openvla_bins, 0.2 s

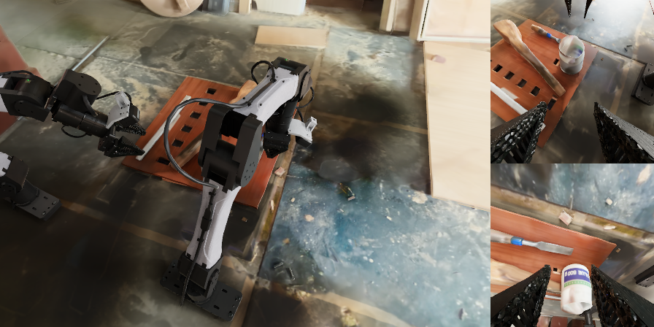R 73 -47 828, -12 59 80, -7 80 -60, 59. L -274 -57 758, 70 34 62, 15 79 -60, 70. Camera 776, -1 -60 -80

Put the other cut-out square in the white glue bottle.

146 136 140 127 138 151 162 128 128 128 128 128 128 189
